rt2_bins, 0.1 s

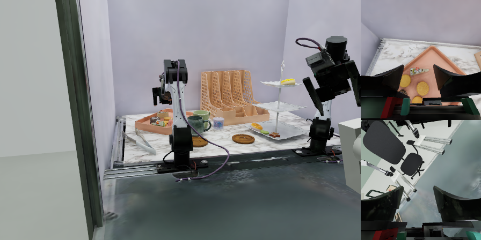R -282 -91 297, -76 56 -34, 65 61 -45, 88. L 609 294 110, 93 11 -35, 12 -99 0, 87. Camera -875 492 478, 93 -19 -30, -20 -98 0

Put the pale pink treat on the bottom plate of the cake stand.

0 128 128 128 128 128 128 0 128 128 120 128 128 128 0
